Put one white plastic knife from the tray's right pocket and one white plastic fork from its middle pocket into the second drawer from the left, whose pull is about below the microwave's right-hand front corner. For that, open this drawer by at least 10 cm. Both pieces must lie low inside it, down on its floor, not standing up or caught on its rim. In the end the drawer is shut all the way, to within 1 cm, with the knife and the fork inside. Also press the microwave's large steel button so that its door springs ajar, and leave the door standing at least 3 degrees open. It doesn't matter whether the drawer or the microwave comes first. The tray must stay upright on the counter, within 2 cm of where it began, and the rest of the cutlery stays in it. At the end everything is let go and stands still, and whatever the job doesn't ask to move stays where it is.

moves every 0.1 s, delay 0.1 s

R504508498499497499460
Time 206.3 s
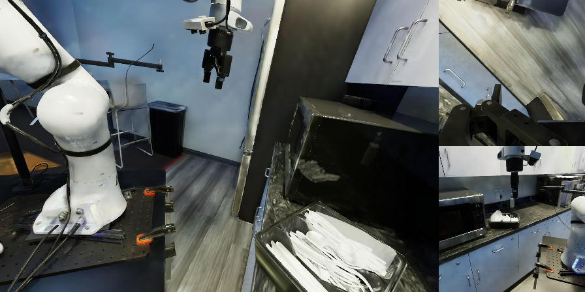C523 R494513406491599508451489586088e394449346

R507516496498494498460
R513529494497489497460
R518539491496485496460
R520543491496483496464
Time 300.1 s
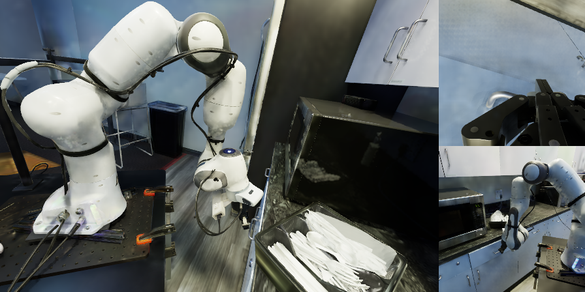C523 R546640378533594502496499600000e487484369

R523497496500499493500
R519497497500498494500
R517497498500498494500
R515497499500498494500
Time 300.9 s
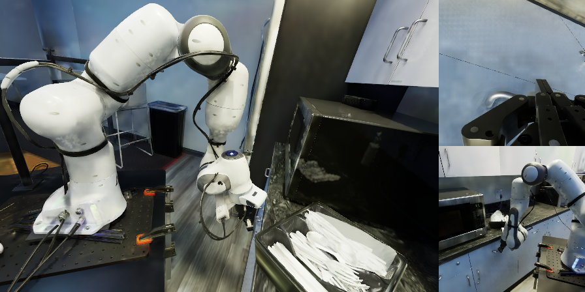C523 R548640377535594503493499600000e488485368

R490479513500502495500
R479469521500502495500
R478452528500502495500
R477439532500502495500
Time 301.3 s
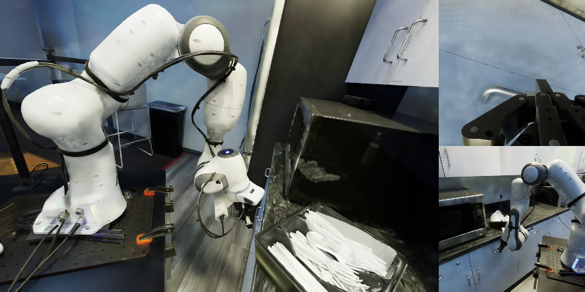C523 R548636380541591503493500600000e485483371

R481429533501502495500
R484424532501503495500
R492426529501503495500
R498430527501503496500
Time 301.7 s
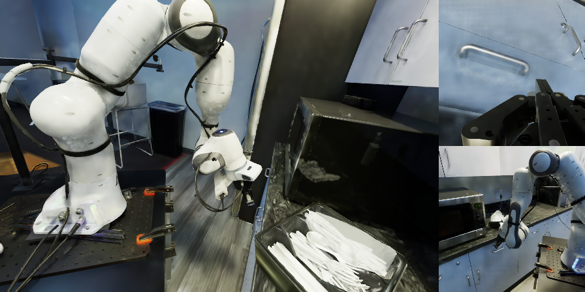C523 R551615391550587503494500600000e474472378

R508437525501501496500
R516442523500500496500
R521446516500500496500
R525450512500500497500
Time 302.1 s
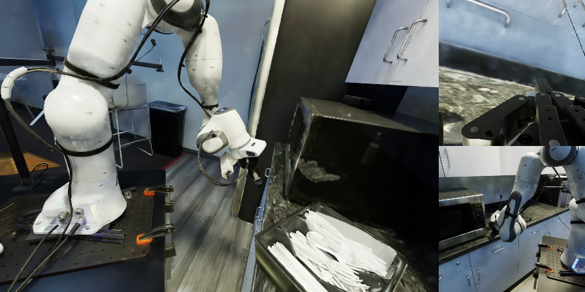C523 R558596397557582502495501600000e462463382

R519461509
R511472506
R501486505
R494496505501499503500
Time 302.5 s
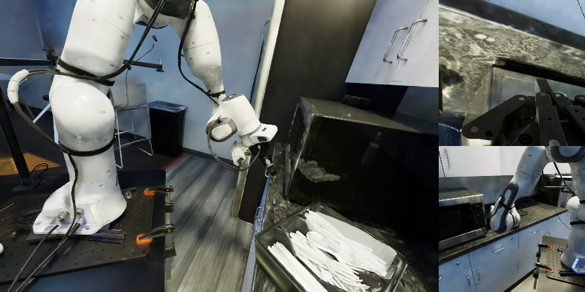C523 R567584398561579502496501600000e457460384

R489503505501499503500
R487506504501499504500
R487506504501499504500
R487506504501499504500
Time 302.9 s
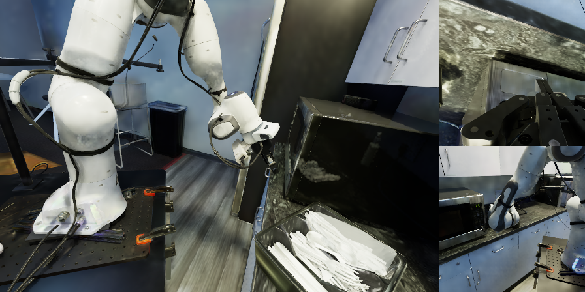C523 R567584398561579502496501600000e456459384

R488505504501499503500
R490503502
R492501501
R495499499
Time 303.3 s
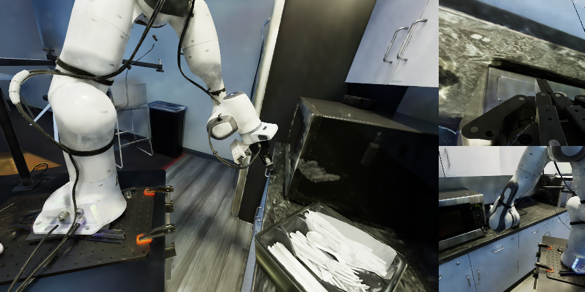C523 R565585400559581503495500600000e456459384

R498498498
R500498498
hold
hold
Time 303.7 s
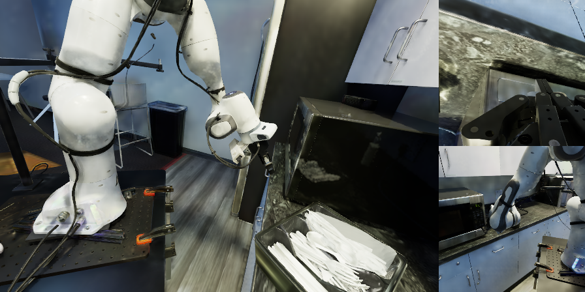C523 R564585399558581503495500600000e455458383

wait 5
R505504499
R509506498500500498500
R518512496500500496500
R528517493500500494500
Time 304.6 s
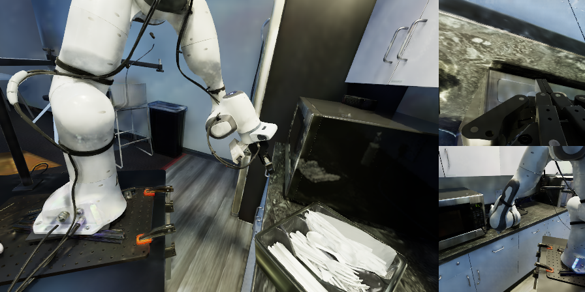C523 R564585399558581504494499600000e457459382

R534519492500502493500
R537521494500502492500
R535517498501502493500
R531513501501502493500
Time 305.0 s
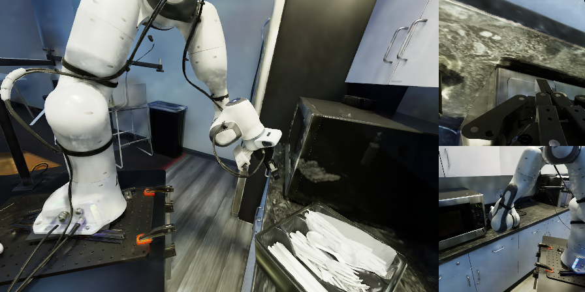C523 R571589395561579503493501600000e463462380

R529509501502502494500
R527506501502502494500
R523504502502502495500
R520504502502502495500
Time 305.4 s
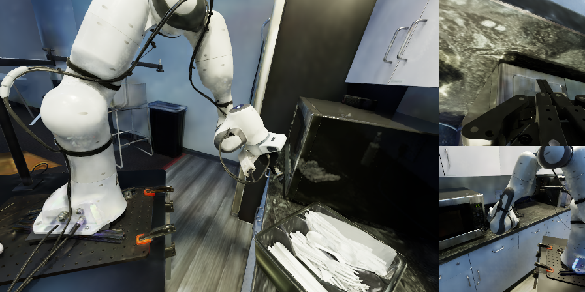C523 R576591394564577503494501600000e468466380

R516504503502501496500
R514503504502501496500
R513503503502501496500
R513502503502502496500
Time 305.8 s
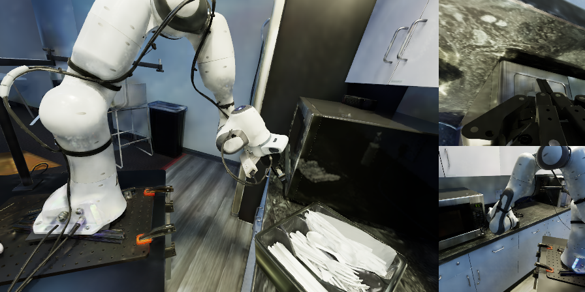C523 R577591394564577503493501600000e469467379

R513502503502502496500
R513502503501502496500
R507502503501501497500
R500500502
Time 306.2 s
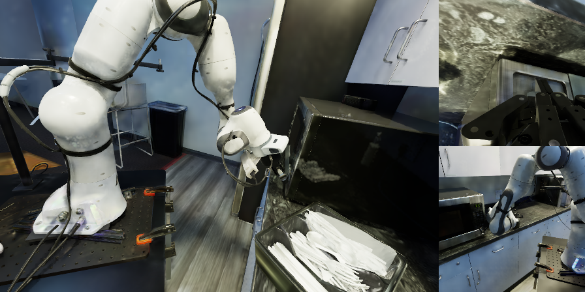C523 R579592395566575503495500600000e470467380

R485497502500500502500
R473493503500500504500e477484506
R458488501500500508500e465474503
R446483499499500511500
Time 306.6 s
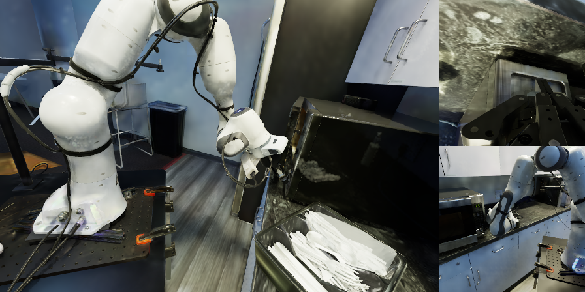C523 R577592395566575503495500600000e468467381

R451484497500500511500
R448479492500501513500
R447479488501501514500
R448480487500500514500
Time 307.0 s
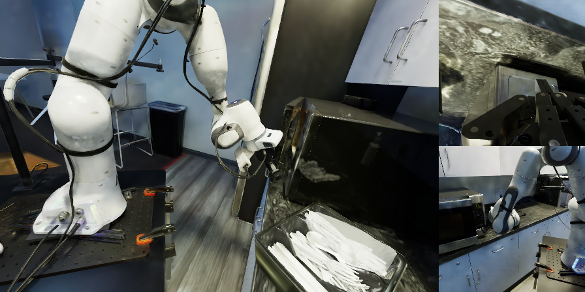C523 R569587394560580501496501600000e459461382

R449479489500499514540
R453483492501498512540
R455484494502498512540
R456488495502498512540
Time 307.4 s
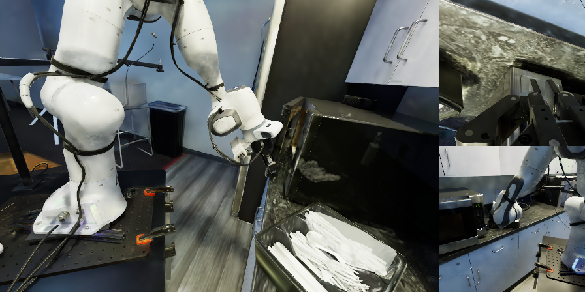C523 R562580391554584499497503600023e448455383

R458491495503498512540
R460494497503498511540
R465501500504499510540
R471506502504499508535
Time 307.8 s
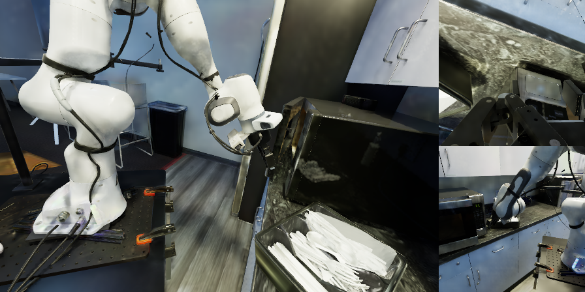C523 R557575388549587499496504600062e439452383

R475510504504499507525
R478511504504500507515
R480510504504500507505
R481510504504500506500
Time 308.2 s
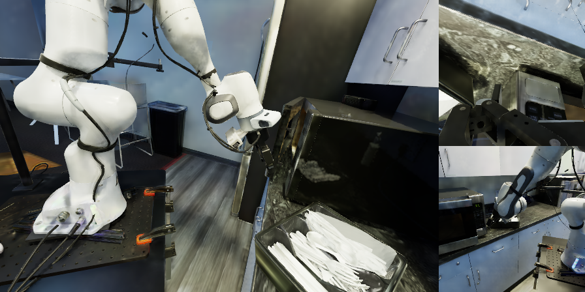C523 R554575388547588499496504600088e437451382

R485508504504499505500
R489505503503499503500
R494502502
R498500501
